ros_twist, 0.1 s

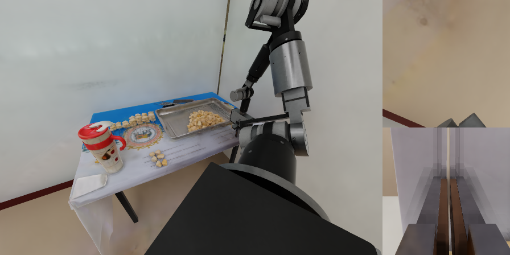R 239 -770 11, 0 -1 -100, 88 -48 0, 1. L 415 539 304, -2 -1 -100, -100 0 2, 74. Base. Head -55 36. Camera 105 -46 556, 46 -67 -59, -82 -57 0

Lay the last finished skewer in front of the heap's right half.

right_twist: {linear: {x: 0.000, y: 0.000, z: 0.000}, angular: {x: 0.04, y: -0.05, z: 0.00}}
right_gripper: {position: 0.018}
left_twist: {linear: {x: 0.000, y: 0.000, z: 0.000}, angular: {x: 0.00, y: 0.00, z: 0.00}}
left_gripper: {position: 0.074}
cmd_vel: {linear: {x: 0.000, y: 0.000}, angular: {z: 0.00}}
head: {pan: 0.00, tilt: 0.00}
